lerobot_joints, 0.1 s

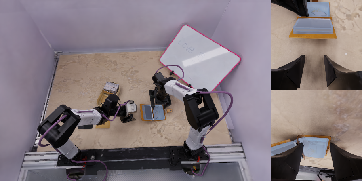R joints 22 106 66 -44 -3 18, 279 -170 16, 6 8 -99, 7 -99 -8, 67. L joints -41 99 36 26 36 26, 230 -13 30, 8 -87 -49, -100 -9 -1, 50. Camera -86 -27 938, 47 0 -88, -4 -100 -2
{"right_j1.pos": 22.4, "right_j2.pos": 106.2, "right_j3.pos": 66.3, "right_j4.pos": -44.3, "right_j5.pos": -3.1, "right_j6.pos": 18.1, "right_grip.pos": 76, "left_j1.pos": -41.1, "left_j2.pos": 99.4, "left_j3.pos": 36.1, "left_j4.pos": 25.6, "left_j5.pos": 36.4, "left_j6.pos": 26.3, "left_grip.pos": 56}

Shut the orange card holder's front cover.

{"right_j1.pos": 22.1, "right_j2.pos": 105.7, "right_j3.pos": 65.0, "right_j4.pos": -43.2, "right_j5.pos": -3.6, "right_j6.pos": 16.8, "right_grip.pos": 68, "left_j1.pos": -41.1, "left_j2.pos": 99.4, "left_j3.pos": 36.1, "left_j4.pos": 25.6, "left_j5.pos": 36.4, "left_j6.pos": 26.3, "left_grip.pos": 56}
